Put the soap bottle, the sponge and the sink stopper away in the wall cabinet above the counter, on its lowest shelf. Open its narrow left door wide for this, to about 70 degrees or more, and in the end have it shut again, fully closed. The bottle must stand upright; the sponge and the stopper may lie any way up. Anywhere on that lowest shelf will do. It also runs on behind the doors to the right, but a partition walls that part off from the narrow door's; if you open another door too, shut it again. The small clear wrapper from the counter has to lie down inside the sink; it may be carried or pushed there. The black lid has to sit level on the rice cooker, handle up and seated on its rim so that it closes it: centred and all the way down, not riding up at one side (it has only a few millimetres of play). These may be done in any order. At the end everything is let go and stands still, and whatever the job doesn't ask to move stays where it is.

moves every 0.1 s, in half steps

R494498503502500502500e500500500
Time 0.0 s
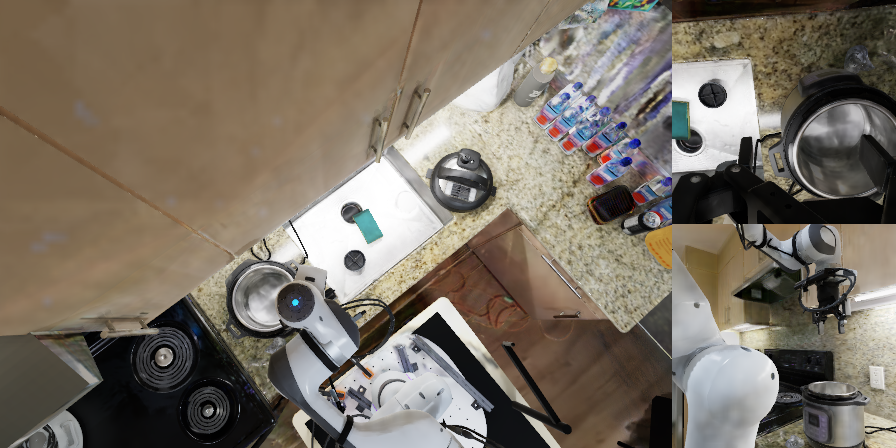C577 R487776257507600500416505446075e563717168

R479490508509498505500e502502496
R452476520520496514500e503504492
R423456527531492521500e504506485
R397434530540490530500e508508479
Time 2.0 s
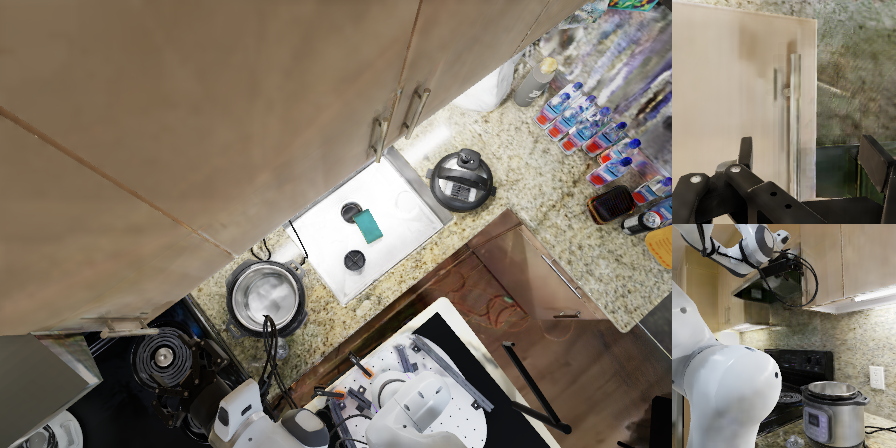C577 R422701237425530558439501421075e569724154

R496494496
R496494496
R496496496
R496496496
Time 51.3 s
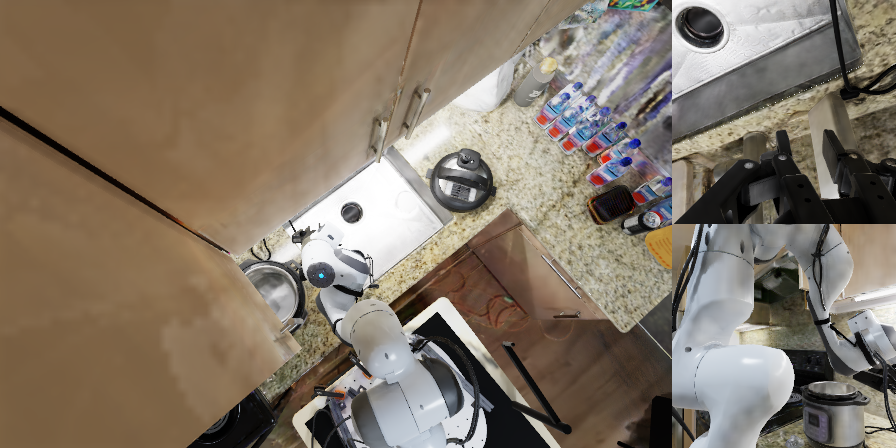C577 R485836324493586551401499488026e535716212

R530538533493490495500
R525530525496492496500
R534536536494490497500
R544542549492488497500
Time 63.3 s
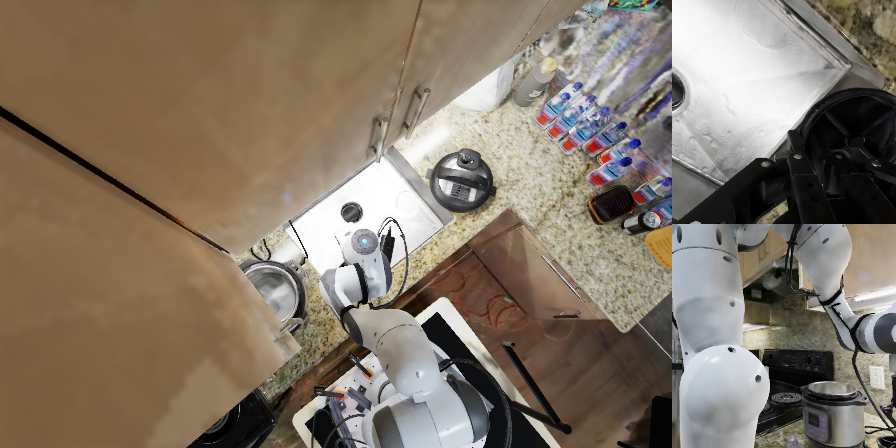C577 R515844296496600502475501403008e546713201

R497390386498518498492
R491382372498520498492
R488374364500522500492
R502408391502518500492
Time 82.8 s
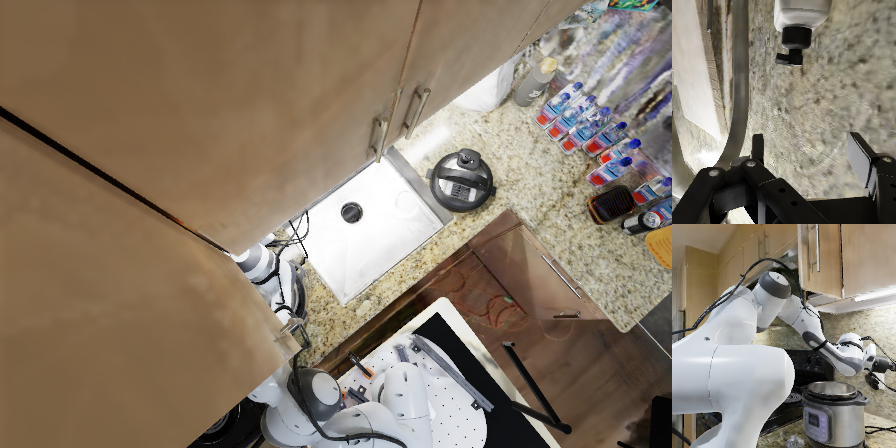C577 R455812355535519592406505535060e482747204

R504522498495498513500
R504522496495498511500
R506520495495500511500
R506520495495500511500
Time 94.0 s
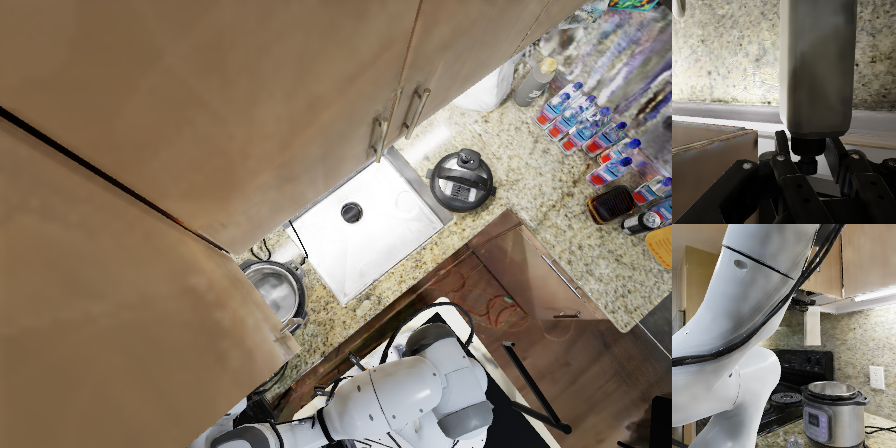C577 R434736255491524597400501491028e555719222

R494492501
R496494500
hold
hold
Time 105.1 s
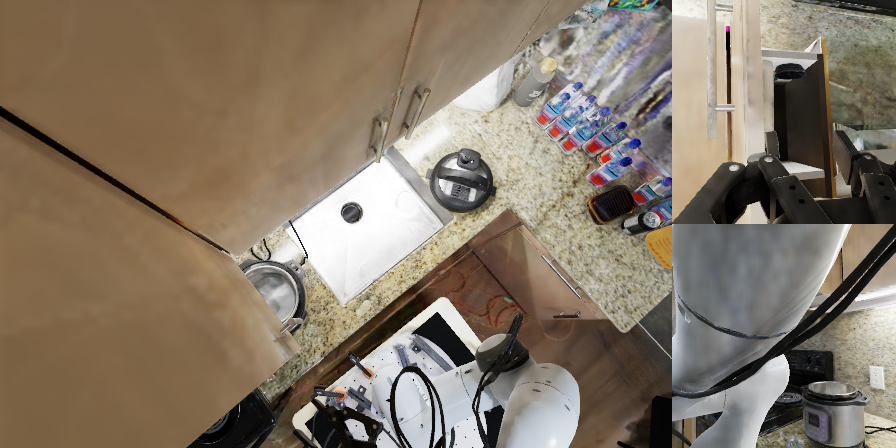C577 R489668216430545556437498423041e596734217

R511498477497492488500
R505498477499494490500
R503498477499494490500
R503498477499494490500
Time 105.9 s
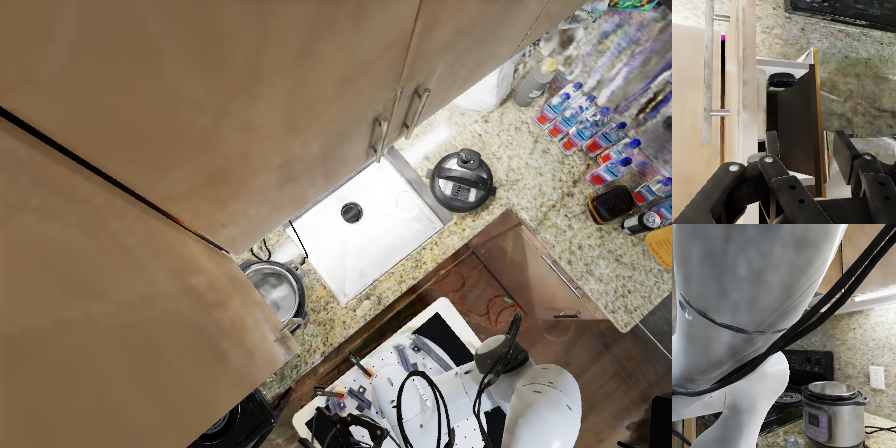C577 R491668213430549553440500420041e596733217

R496496498
hold
R502500504
R505500506
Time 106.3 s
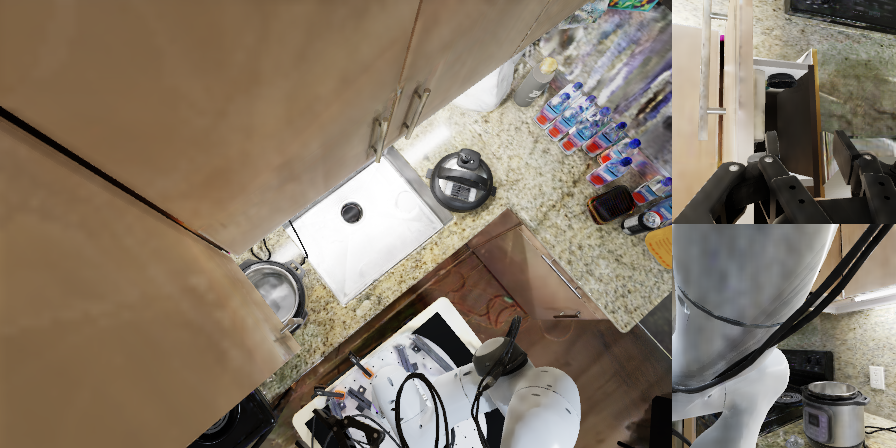C577 R490668213431549553439500421041e594732216

R504502504
R504502504
R502502502
hold
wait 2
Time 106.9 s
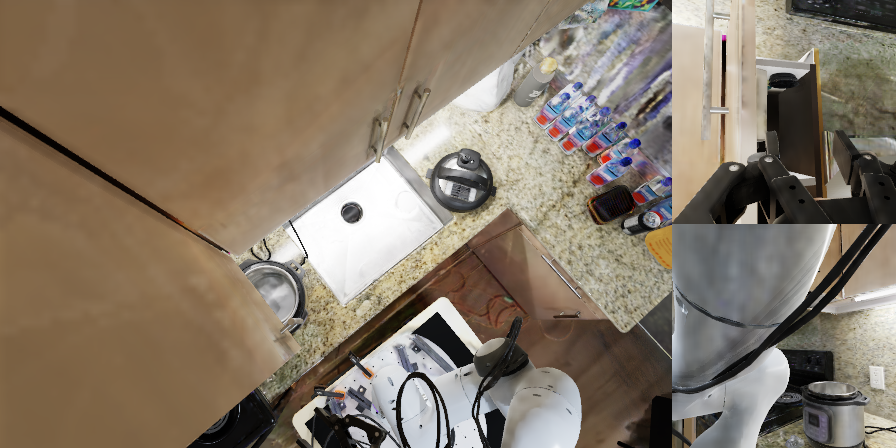C577 R490668213431549553439500421041e595732215

hold
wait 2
R498504498
R498504498
hold
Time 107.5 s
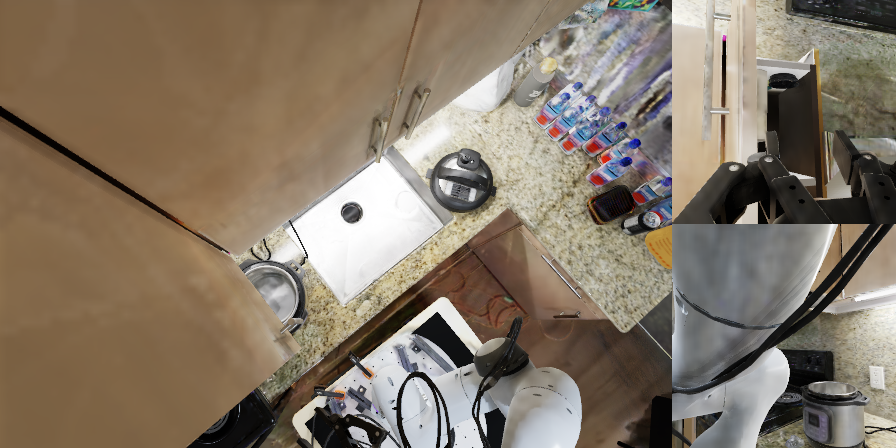C577 R491668213431549553439500421041e595732215

hold
hold
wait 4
R496502502e504502498
R493514513502496496500e514510496
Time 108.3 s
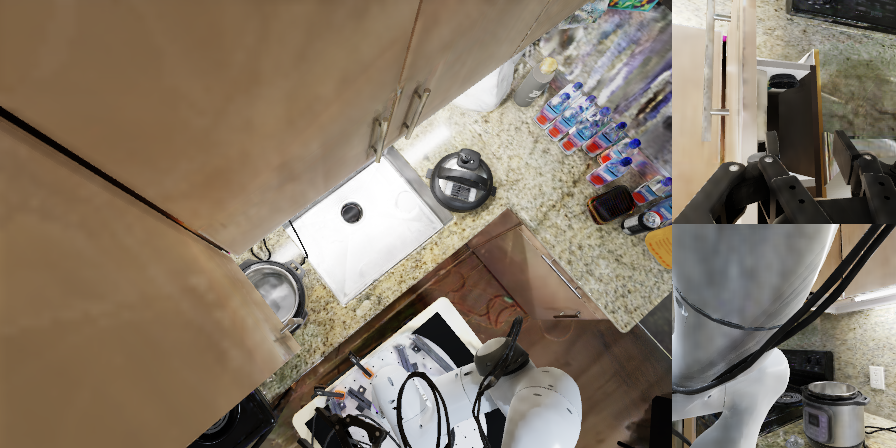C577 R491668213431549553439500421041e595732216

R491534527503490492500e531522490
R489554546505482487500e550536482
R491572563504476485500e569554472
R499588575505472487500e584570460
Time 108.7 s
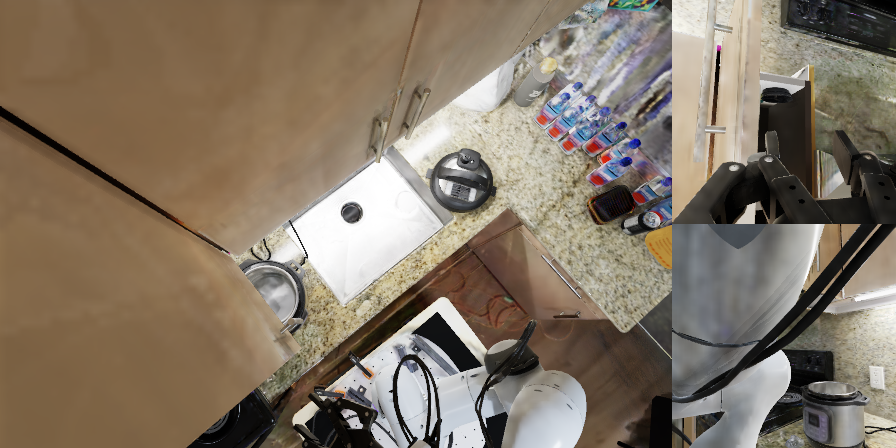C577 R488675218430553547447505415041e601737213

R505598580503468494500e595584447
R515600579502466500500e597596434
R525598576503464510500e596606421
R532590569502466520500e588612411
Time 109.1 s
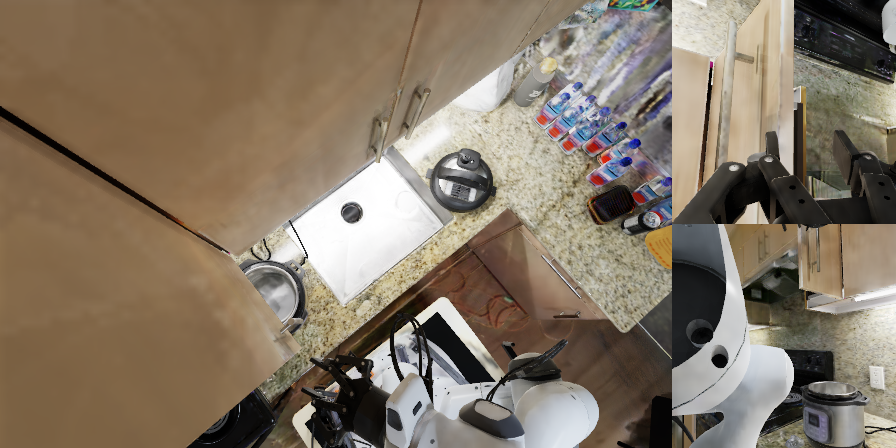C577 R490688230423554534463504407041e614748203

R539580562503470528500e578614404
R543568555506476534500e563612402
R542554548506482536500e548604406
R539544538508488533500e535590415
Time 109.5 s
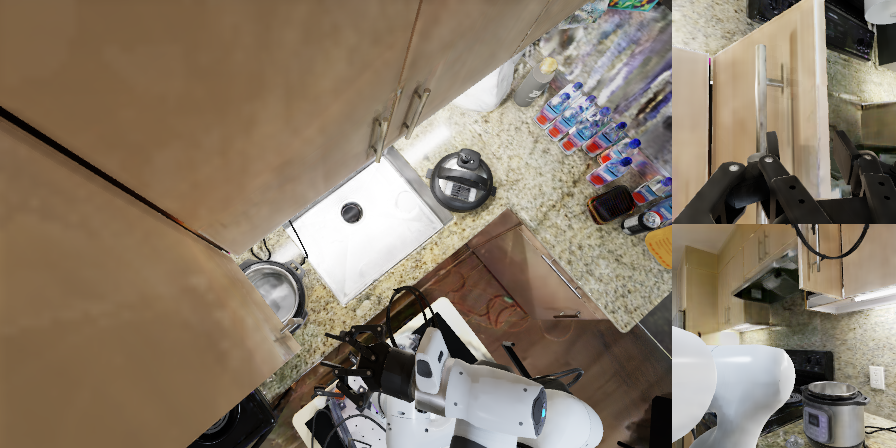C577 R496697239411540524474500403041e623763190

R531532529507492529500e522572433
R520522520506494519500e513550454
R507514511503496512500e507528477
R499508506503496506500
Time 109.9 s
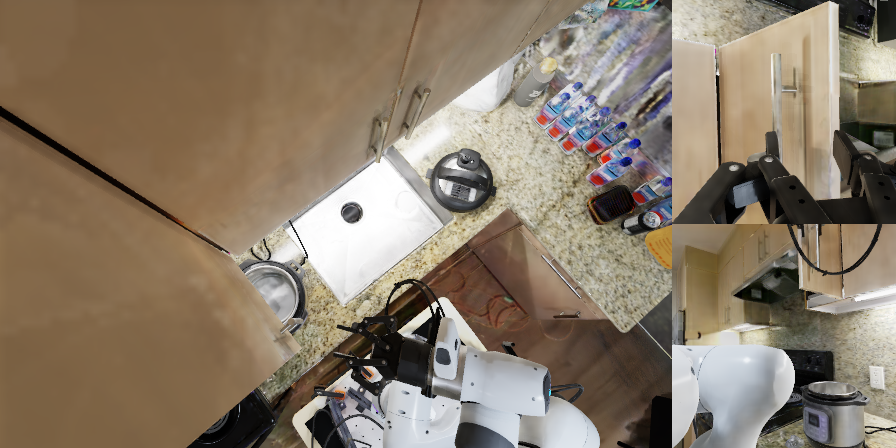C577 R501700242407530523476499403041e625771182

R493504505
R493502505
R493500505
R494500505
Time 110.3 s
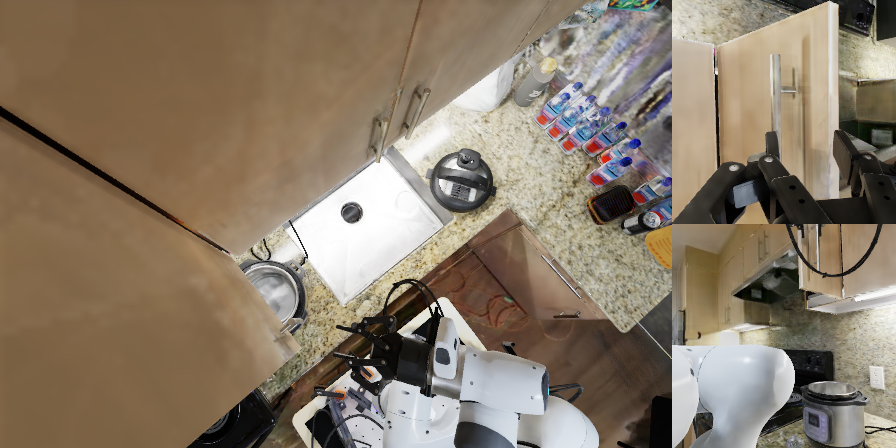C577 R500700242407529523476499403041e626772182

R494500505
R496500504
R496498502
R496498500
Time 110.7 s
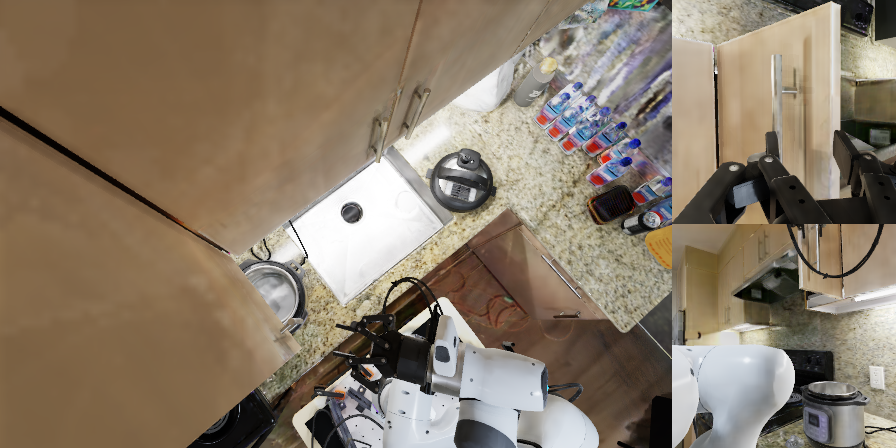C577 R500700242407529522477500403041e626772182

R496498500
R496498500
hold
hold
hold
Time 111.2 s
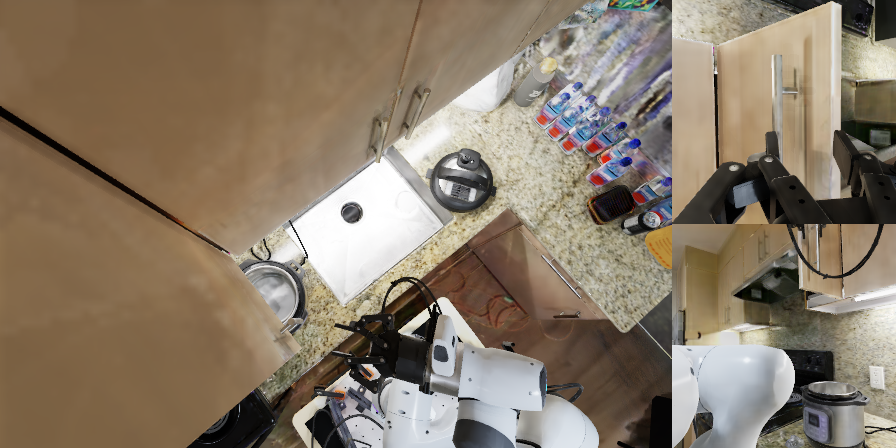C577 R500701242407529522477500403041e626772182

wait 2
R502496500
R479500512
R457504527
R436510540
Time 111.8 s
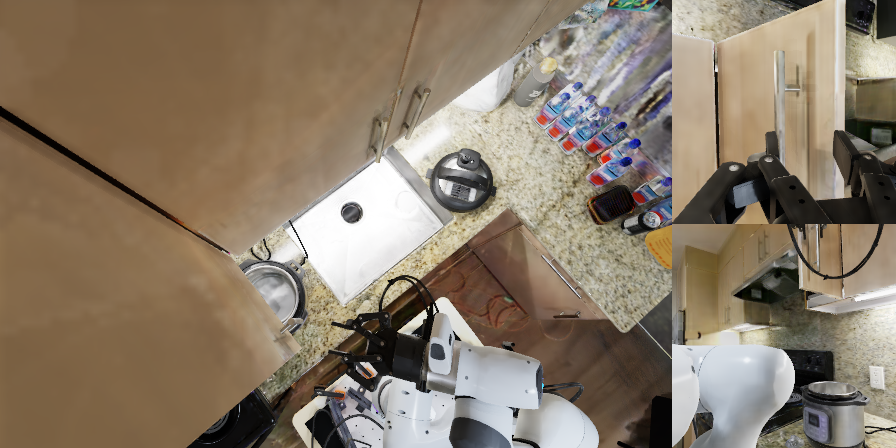C577 R497700244407528522477500403041e625770183

R423516549
R430520540
R443520529e485458510
R456518519e488470501
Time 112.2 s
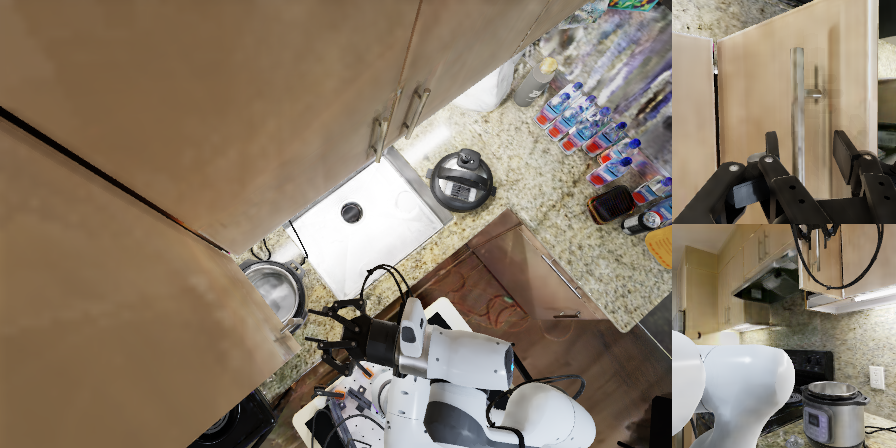C577 R486702249407529521478499402041e623762187

R465516514
R471516511
R475516511
R483514508
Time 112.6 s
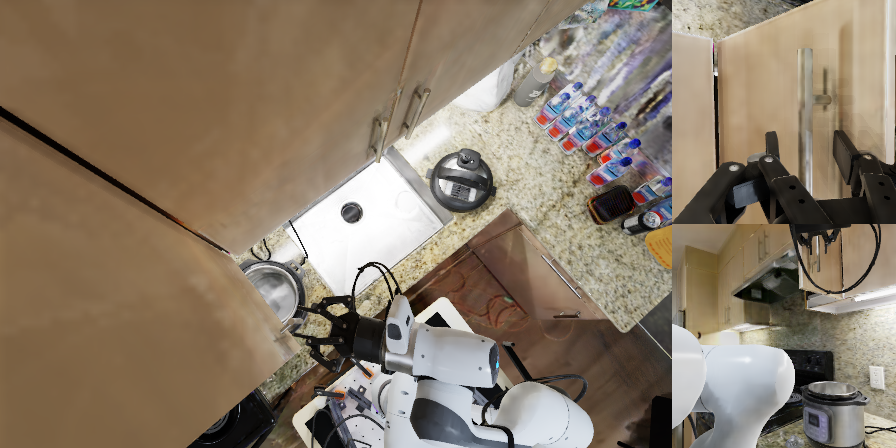C577 R482703251407529522477500403041e621759187

R489512505
R494508503500500500460
R498508500500498500460
R500506500500498500462
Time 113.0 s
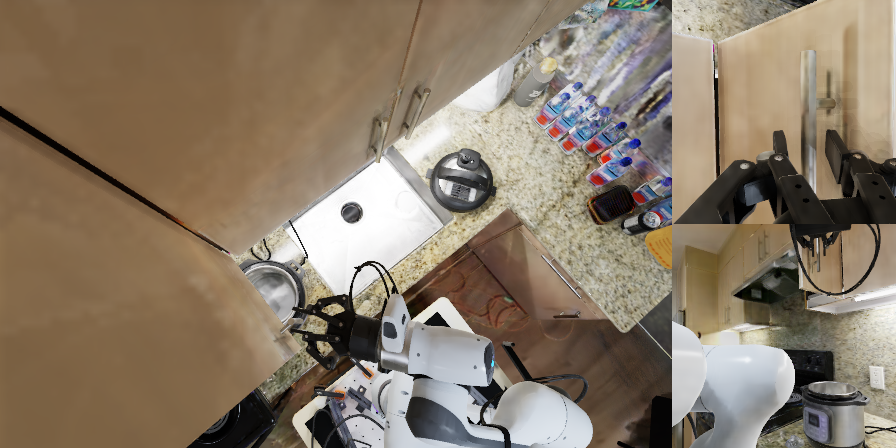C577 R480704251407530522477500403030e621758187

R502506500500498500470
R502506500500500500478
R502506500500500500486
R502506500500500500487
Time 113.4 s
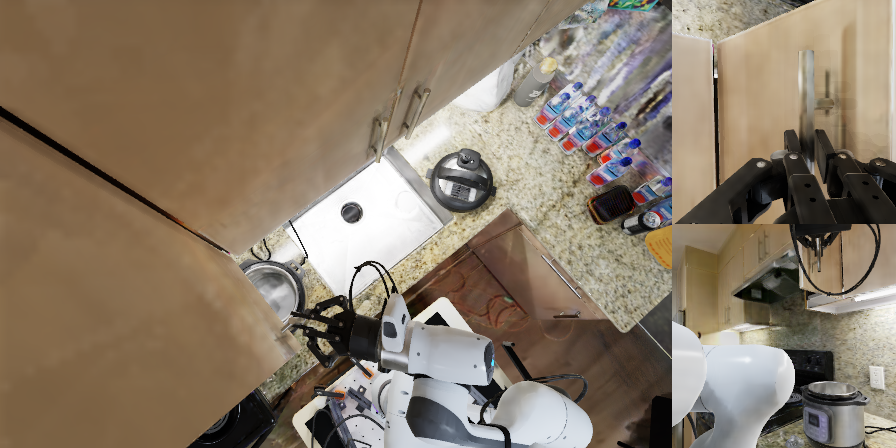C577 R480704251407530522477500403013e621758188

R502506500500500500487
R502506500500500500487
R502506500
R502506500
R502506500
R502506500
R493506489500502500490
R483506478500504500490
R463506460500508500490
R443506444500512498490
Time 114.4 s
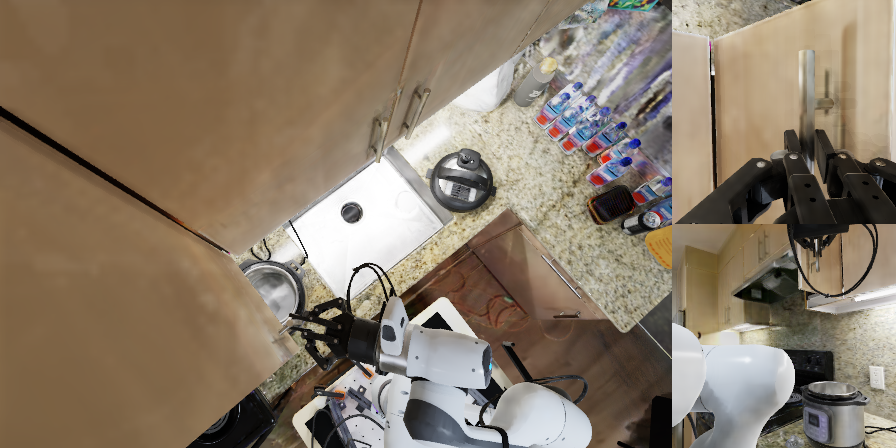C577 R479704249407528523476500403013e621758186

R424506432500516498490
R411506430498518496490
R416506439497516494490
R411506448497516494490
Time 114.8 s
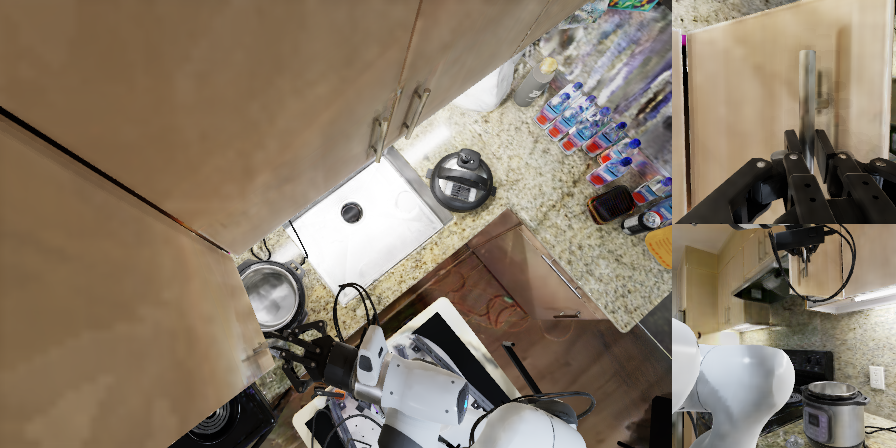C577 R469704241409527530469501405013e617752180

R406506452495514494490
R413506460496512496490
R403506465496514496490
R396506468496514496490
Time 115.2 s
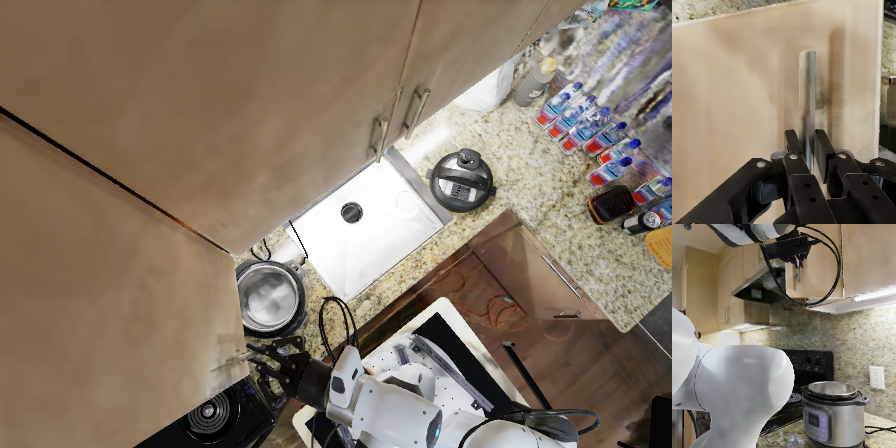C577 R459704236411527536463501407013e611745175

R400504473496512496490
R393504480495514494490
R386504487495514494490
R392504492495512494490
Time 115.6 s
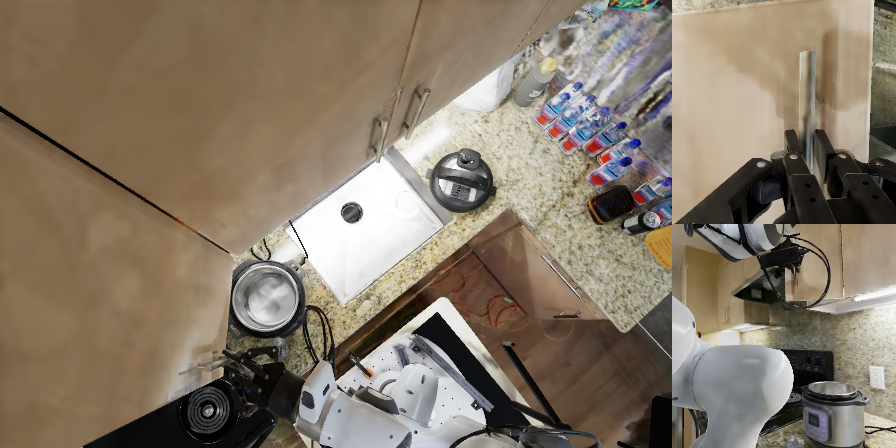C577 R449704234413526541458501409013e603738170

R385504501495514494490
R382504508493514495490
R390504511496514496490
R388504521496514496490
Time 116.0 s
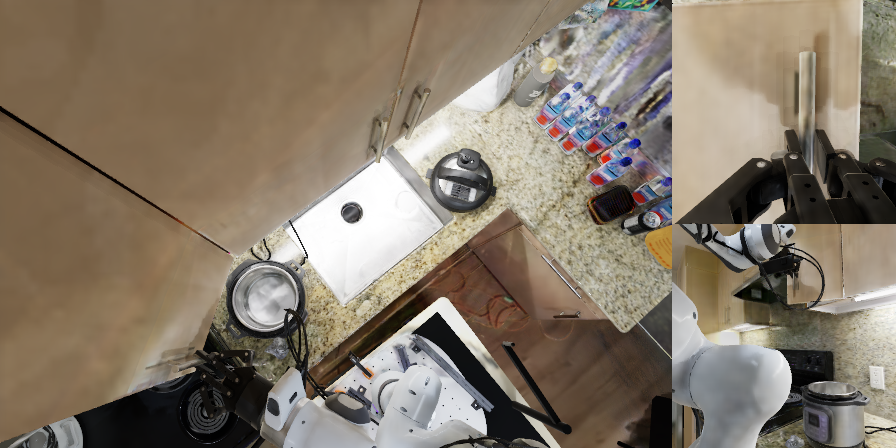C577 R437704234416527546452501412013e591730166

R385504529496514496490
R395504530496514496490
R398504538496514496490
R406504541496514496490
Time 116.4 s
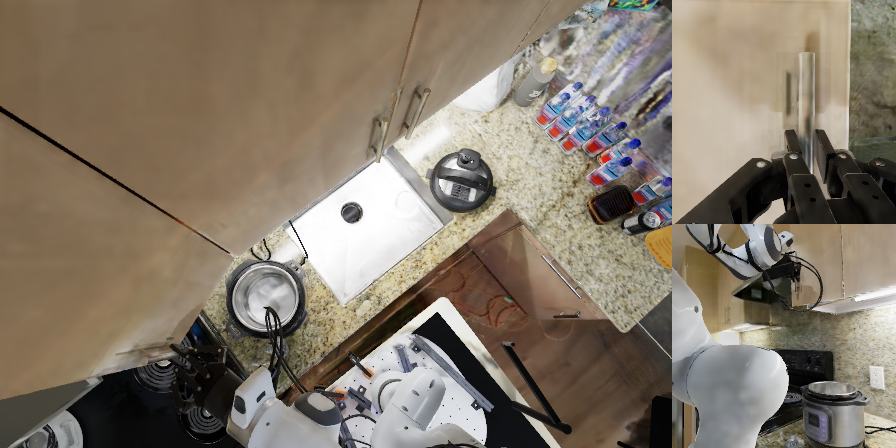C577 R423704237419527552447501415013e577723164

R414502542496512496490
R424502541498512496490
R443502531498508498490
R451502528498508498490
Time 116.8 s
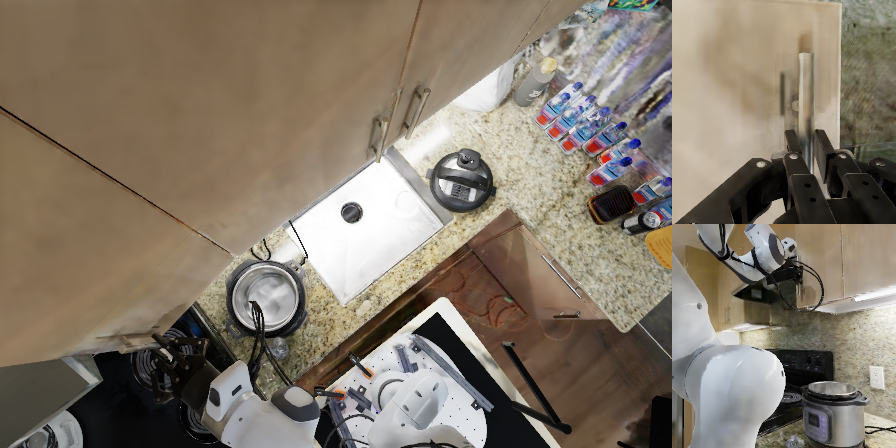C577 R415704242421528555443501418013e567719164

R459502525498508498490
R463502524498508498490
R465502524498506498490
R466502522498506498490
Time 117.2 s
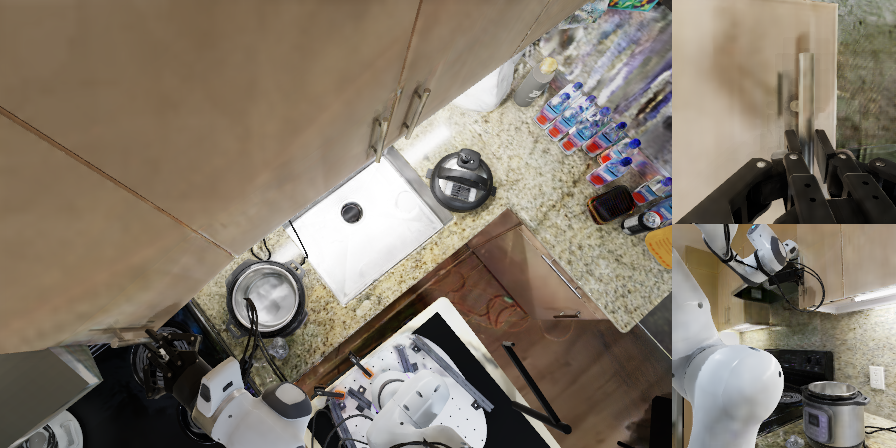C577 R412704244422528556442501419013e563718165

R470502520498506498490
R470502522498506498490
R470502522498506498490
R474502519498506498490
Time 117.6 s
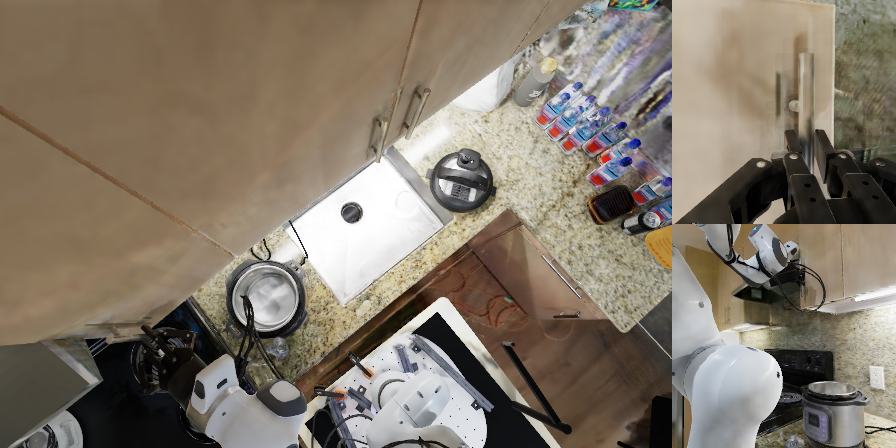C577 R410704245423528557441501419013e561718165

R478502515
R481502512
R485502510
R485502508
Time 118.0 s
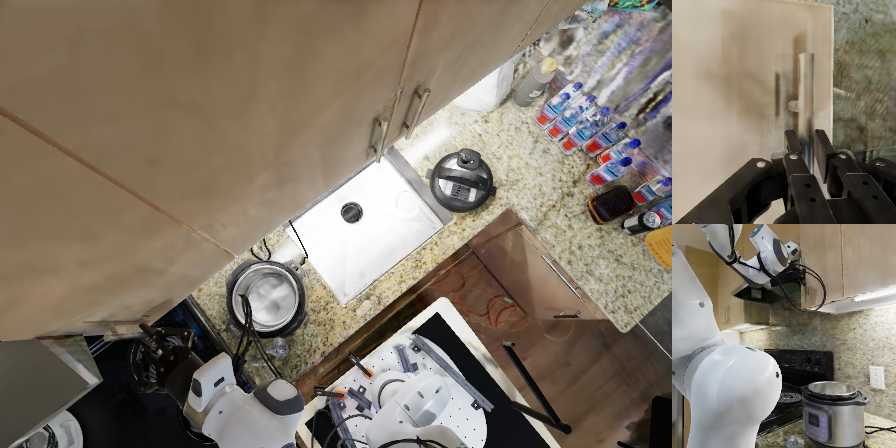C577 R409704246423528557440501420013e560717166

R487502508
R487502508
R491502505
R494502501
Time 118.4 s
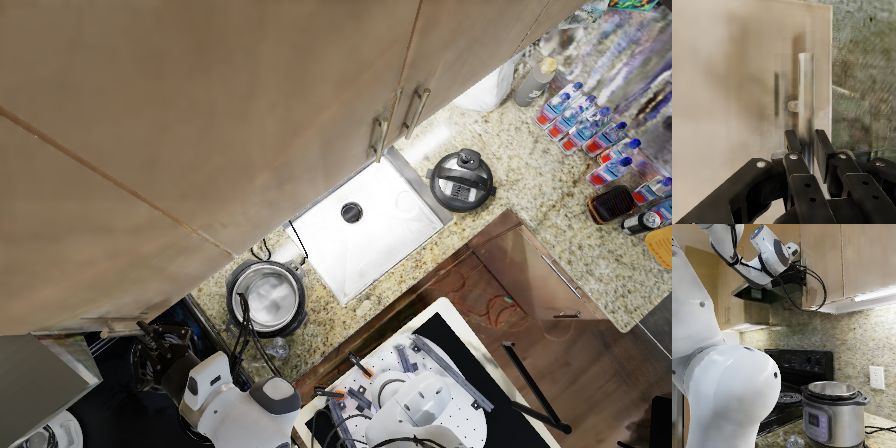C577 R408704247424528558439500421013e558717166

hold
hold
hold
hold
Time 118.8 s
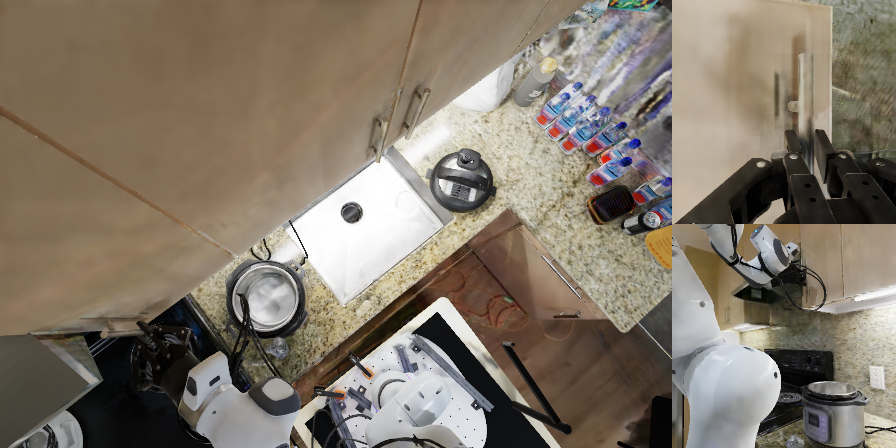C577 R408705247424529559439500421013e558717166

hold
hold
hold
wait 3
R496502498500498500528
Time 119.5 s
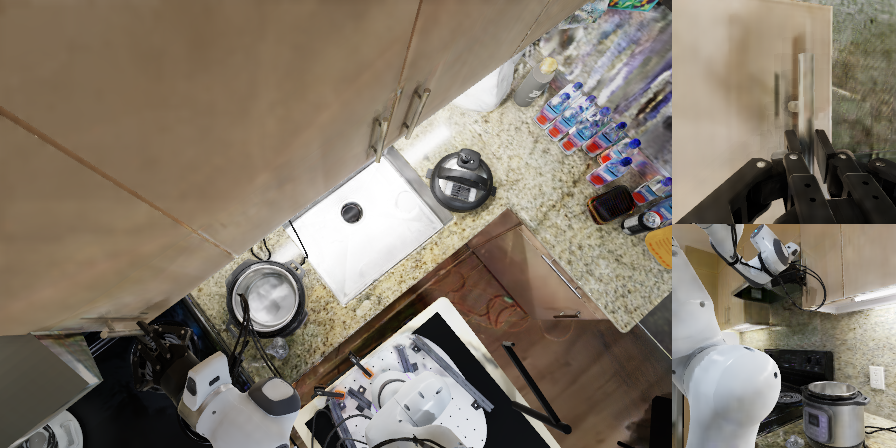C577 R408705247424529559439500421013e558717166

R496502498500498500528
R496500498500498500528
R499490494502498502520
R505480487502498504512
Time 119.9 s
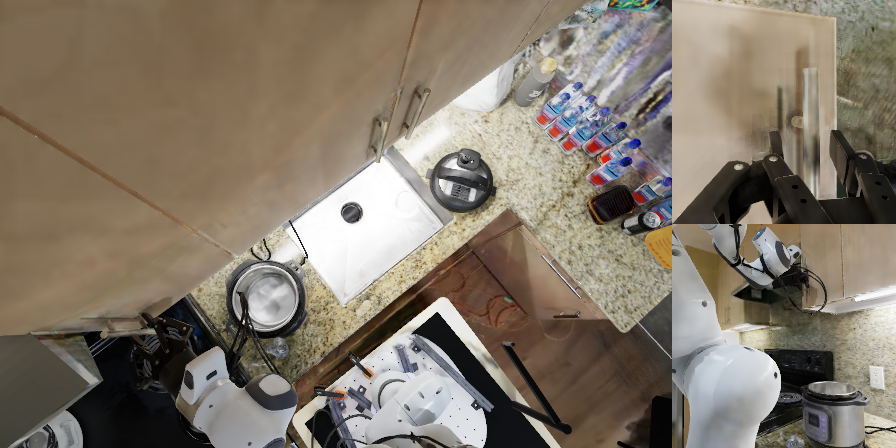C577 R407707249425531558439500421039e557716168

R506478485502498504505
R507484487
R507494489
R505500493
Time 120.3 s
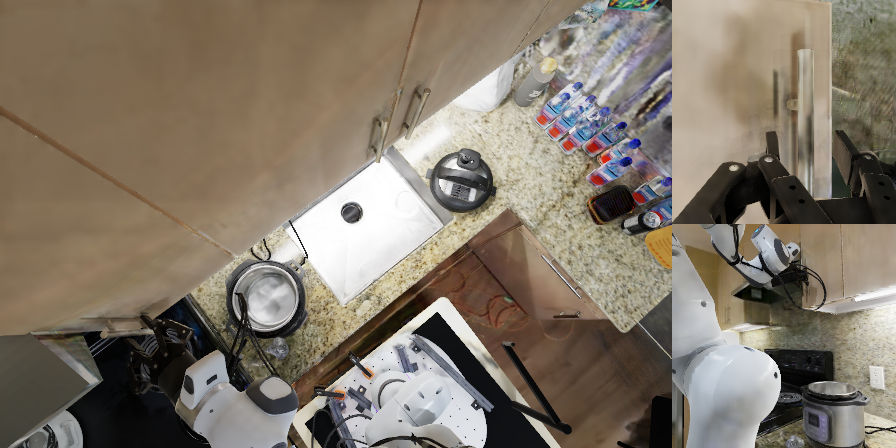C577 R407704248424530558439500421041e557717167

R504504496
R504508500
R504508502
R504508502
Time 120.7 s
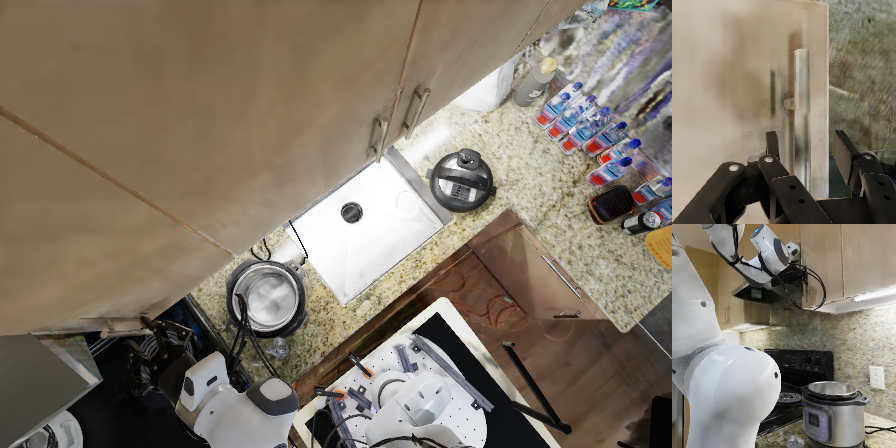C577 R407704247424530558439500421041e558717167

R526498483
R548488464
R563480452
R557504435502488502500
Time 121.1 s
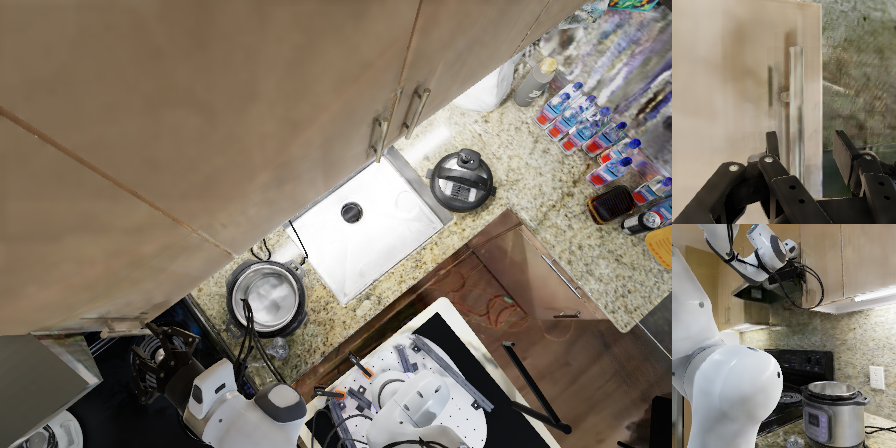C577 R412702243423528557440500420041e563718165

R546530426504476504500
R528540442502478504500
R510556448503472506500
R494564450505468507500
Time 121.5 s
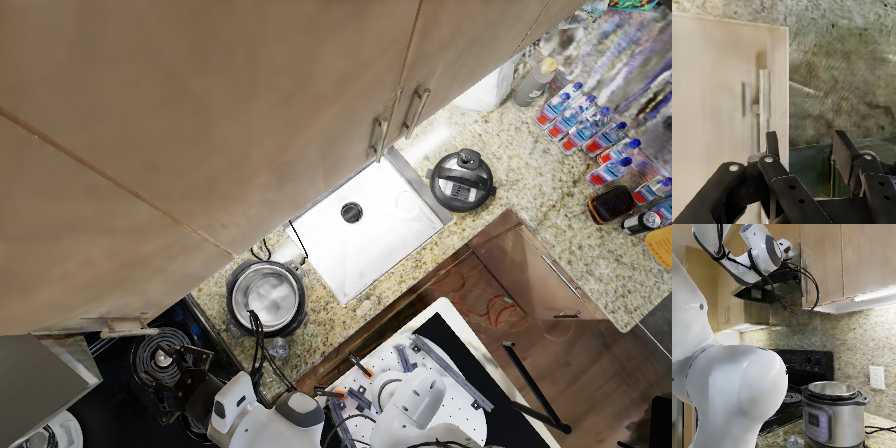C577 R416707233416526548450500413041e573720167

R489554461503472508500
R487556459503470508500
R485550459503472508500
R481546460503472508500
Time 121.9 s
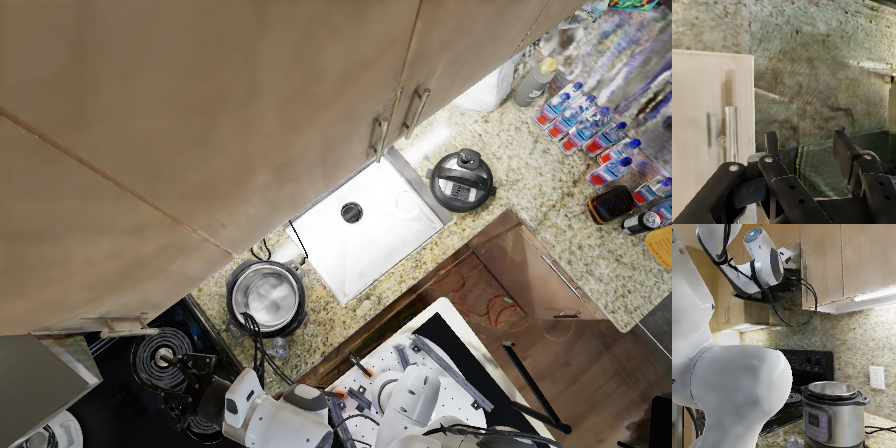C577 R414715227409522535464500407041e578720175

R485532472503480506500
R485526476503482506500
R486520480503484506500
R486518480503486506500
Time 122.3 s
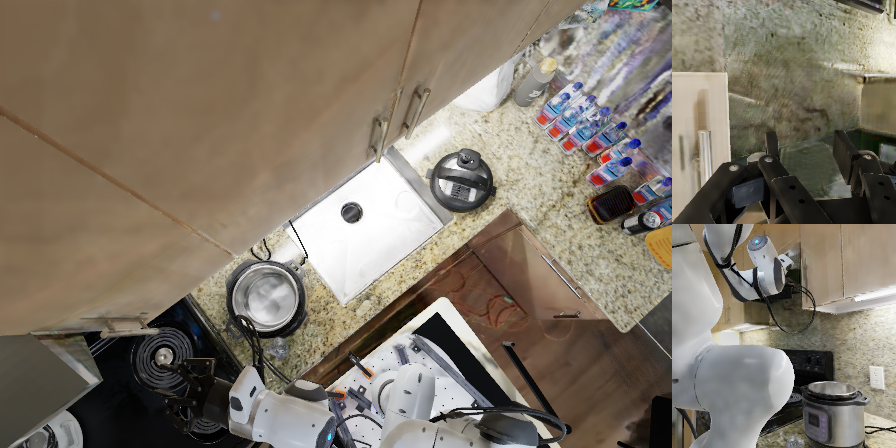C577 R413720223406520527473500404041e579719182

R486518483502486504500
R486514485502488504500
R486512487502490504500
R488510487502490504500
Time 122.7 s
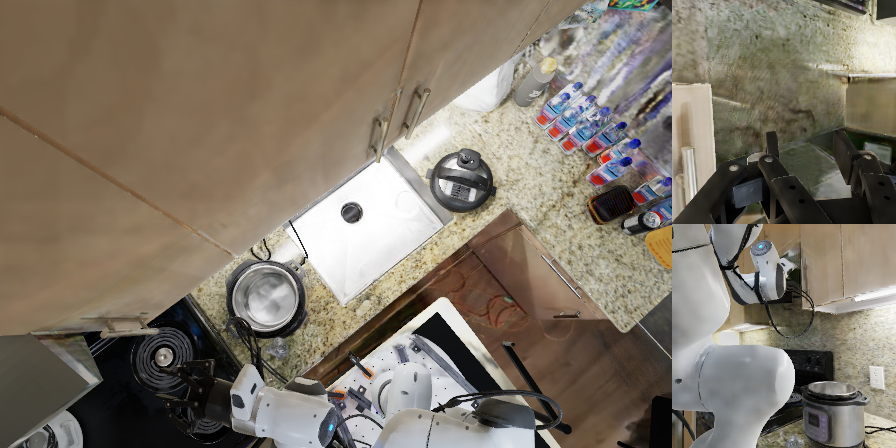C577 R413723220404519522478499403041e580719187

R488510487504492504500
R489508491504492504500
R489502495504496504500
R490498499
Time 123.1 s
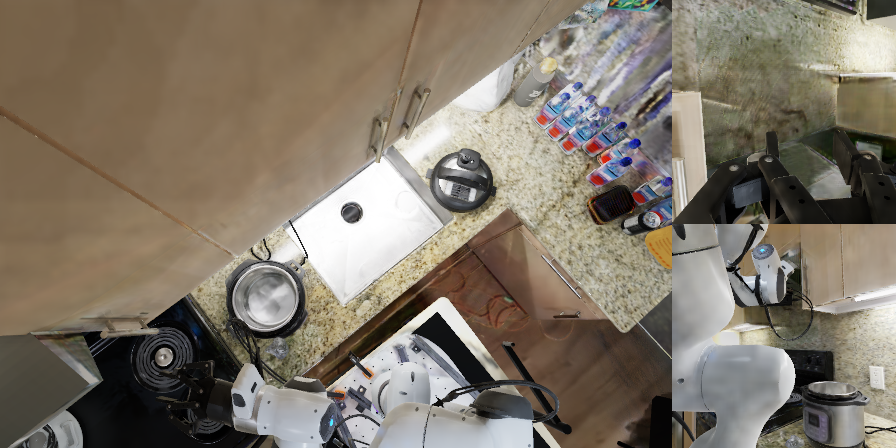C577 R412725219403518518481498402041e579719191

R492496501
R492494501
R492494501
R492496501
